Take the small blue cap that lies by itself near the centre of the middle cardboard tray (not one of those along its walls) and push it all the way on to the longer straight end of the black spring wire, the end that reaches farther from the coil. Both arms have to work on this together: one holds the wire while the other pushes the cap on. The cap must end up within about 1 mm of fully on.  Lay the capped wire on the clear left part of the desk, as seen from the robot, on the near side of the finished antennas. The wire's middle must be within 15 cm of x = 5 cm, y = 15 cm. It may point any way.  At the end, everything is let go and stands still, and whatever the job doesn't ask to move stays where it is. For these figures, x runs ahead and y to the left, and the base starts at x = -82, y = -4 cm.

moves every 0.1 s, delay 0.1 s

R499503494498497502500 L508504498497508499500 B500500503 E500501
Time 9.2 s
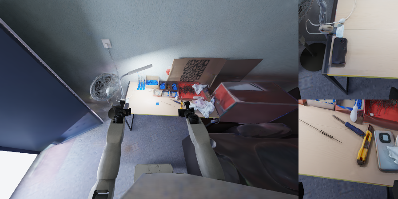C553 R582683360505562578599485505089e579650209 L441681361492562578599512500089e449650210 E500553

R497503491498494503500 L517505498494515499500
R499506487497493503500 L516506497493518500500
R500506487497494503500 L513506498493518500500
R498504488497493503500 L514503500494518500500
R497503489497493504500 L515503500494518500500
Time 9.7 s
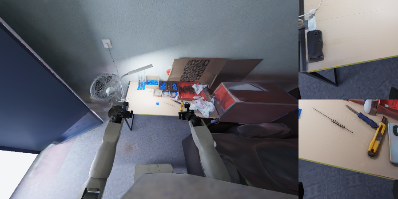C553 R580688354492567574598493518089e585649205 L451686359517571569595507470089e434647213 E500553

R499503489497493503500 L515504500494518500500
R500504489497493502500 L515504500493519500500
R499504488497493501500 L514503500494518501500
R498504488497493501500 L512501502495518502500
R497504489498493501500 L513502502496518504500
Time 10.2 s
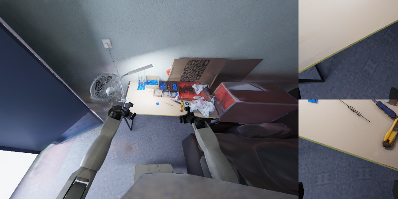C553 R579692347480571567595499530089e594647202 L461691356538578550580500440089e418641222 E500553

R498504489498492500500 L514503502497518505500
R499504489498492499500 L513502502498518506500
R500503490498492499500 L514502502498518506500
R499503490498492498500 L514502502498518506500
R498503490498492498500 L514501503498518506500
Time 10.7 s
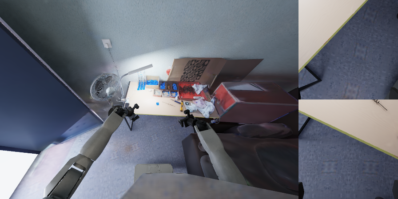C553 R578695340472575560591500542089e603644200 L469696353544584532558501419089e411635234 E500553

R498504490498492498500 L514501503498519506500
R499504490498492498500 L514501504498518506500
R499503491498492498500 L515501504498518507500
R499503491498492498500 L516501504499518507500
R499504491498492498500 L517501504501518506500
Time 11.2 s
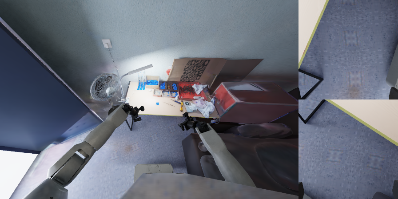C553 R576699334466579551583501555089e612641200 L477701350542590512528500404089e409630247 E500553

R499504490498492498500 L518502503501518506500
R499504490499492497500 L519503501501519506500
R499504491499492497500 L521503501501519506500
R499505490498492498500e518490505 L521502502501518506500
R499504491498492498500e518490506 L521502503502518507500
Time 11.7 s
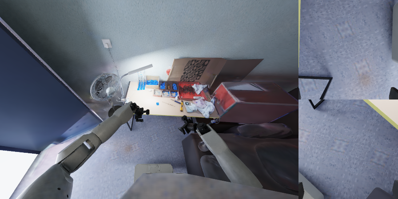C553 R574702326462583542575501567089e619637200 L485705348533594499495501400089e413627258 E500553

R501504492499492497500 L521502502502519507500
R500503494500492497500 L521502501501519506500
R498502494499491497500 L521502501502518505500
R498502493499492497500 L520503502504518506500
R500502495500492497500 L520504500504519506500
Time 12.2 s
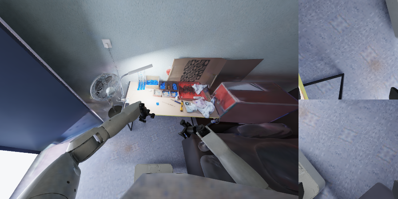C553 R573707318460586531564502577089e627632201 L494709347521598493462501407089e421626267 E500553

R499502495500492498500 L521504499504519505500
R498503493499492498500 L522504500505519505500
R499503494499492497500 L520504500505518505500
R499502495500492497500 L519503500504517504500
R499500498500494498500 L517502501504514503500
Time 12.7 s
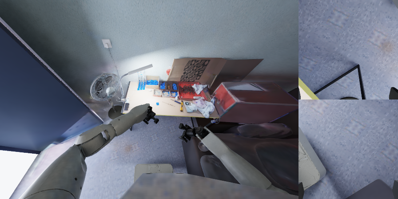C553 R572711311460589522552502585089e632629203 L502714344509599494434502425089e427625272 E500553

R499500500500495498500 L514500503504511503500
R499498503501497499500 L508499503502507502500
R499498504501498499500 L507499502502506502500
R499499502501497499500 L507499502502506502500
R498499501501497499500 L508500502502507502500
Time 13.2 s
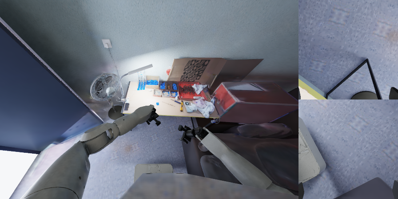C553 R572712308462591518546502589089e634628204 L507716344503600497422501437089e432624274 E500553

R498498501501497500500 L510500501502507502500
R498498501500497500500 L510499501503507502500
R498498502500497499500 L508498502502506501500
R499497506 L504498502501503500500
R500496507 L502497503
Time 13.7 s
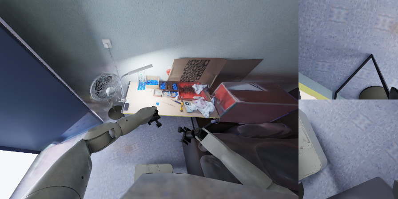C553 R572713306462591515542502591089e635627205 L510717343501600499416501445089e434624276 E500553

R500496507 L501497503
R499497506 L501497503
R499497506 L501497503
R499497505 L501497502
R499498503 L501499501
hold
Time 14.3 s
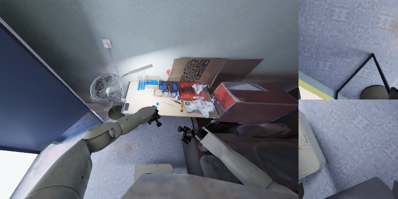C553 R572713307462591516542501591089e635627206 L510717344501600500416501445089e434624276 E500553

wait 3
B505498500
B509496500
B514494500
B517493500
B518492500
B518492500
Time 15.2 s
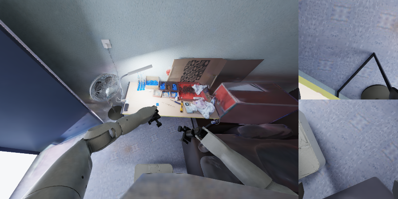C554 R567715306462591516543501590089e629629203 L506719343501600500416501447089e429626276 E500553

B518492500
B519491500
B519491500
B519491500
B519491500
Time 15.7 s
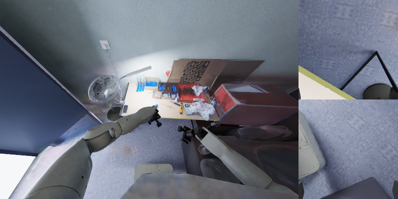C554 R576717306462591515540501592089e641631206 L514721341501600500417501444089e439628272 E500553

B518492500
B518492500
B518492500
B519491500
B519491500
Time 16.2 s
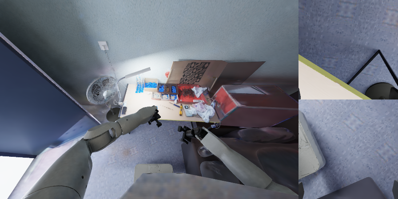C553 R573713308462591516541501591089e636627206 L511717344501600500416501445089e435624276 E500553

B519491500
B519491500
B518492500
B518492500
B518492500
